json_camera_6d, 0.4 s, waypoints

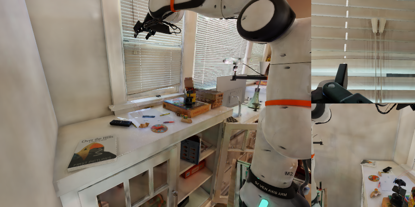R -98 -432 824, -55 37 75, -74 20 -64, 87. Camera 344, -2 -96 -29
{"arm": {"position": [-0.098, -0.432, 0.824], "rotation": [0.385, 0.908, -0.164, -0.745, 0.200, -0.636], "gripper": 0.087}}

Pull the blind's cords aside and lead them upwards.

{"arm": {"position": [-0.095, -0.430, 0.823], "rotation": [0.395, 0.904, -0.161, -0.743, 0.212, -0.635], "gripper": 0.088}}
